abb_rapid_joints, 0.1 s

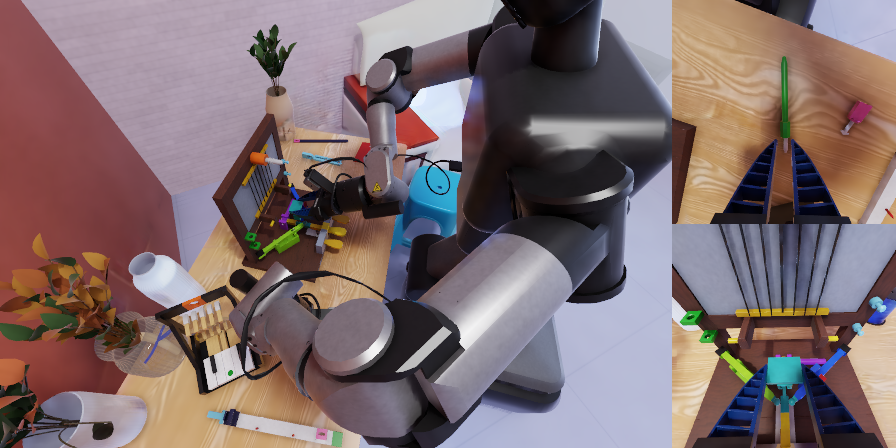R joints -72 -22 99 -100 -1 91 28, 447 -13 140, 87 -2 -50, -2 -100 0, 41. L joints -69 68 -94 -83 103 58 -134, 320 308 62, -21 -8 -97, -33 94 -1, 17. Camera 220 458 796, 13 -55 -83, -97 -22 -1
T_ROB_R: MoveAbsJ [-71.5,-22.3,99.5,-100.4,-1.1,91.4,27.8], vmax, fine, tool0;
T_ROB_R: g_MoveTo 41.5;
T_ROB_L: MoveAbsJ [-68.6,67.8,-93.7,-82.8,102.5,58.4,-133.7], vmax, fine, tool0;
T_ROB_L: g_MoveTo 17.2;

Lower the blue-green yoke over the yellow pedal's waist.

T_ROB_R: MoveAbsJ [-71.3,-22.1,99.6,-100.3,-0.9,91.1,27.9], vmax, fine, tool0;
T_ROB_R: g_MoveTo 0.0;
T_ROB_L: g_MoveTo 17.4;
